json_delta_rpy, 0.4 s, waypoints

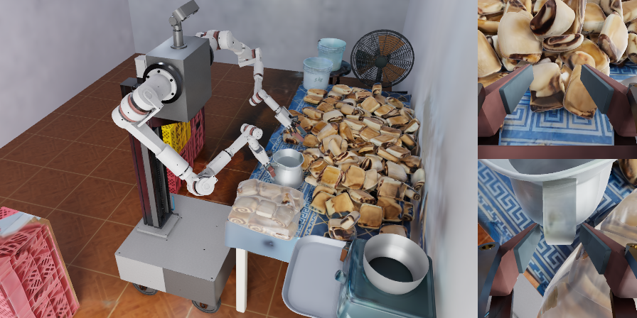R 440 104 112, 30 33 -89, 72 -70 -2, 50. L 542 397 165, 74 0 -67, 0 -100 0, 60. Base. Head 0 52. Camera 827 -1518 1324, -26 78 -56, 95 32 0

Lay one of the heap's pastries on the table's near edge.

{"right": {"position": {"x": -27.4, "y": -23.8, "z": 74.6}, "rotation": {"roll": -0.5, "pitch": 0.8, "yaw": 0.1}, "grip": 0.65}, "left": {"position": {"x": 0.0, "y": 0.2, "z": -0.1}, "grip": 0.78}, "head": {"pan": 0.0, "tilt": -0.1}}
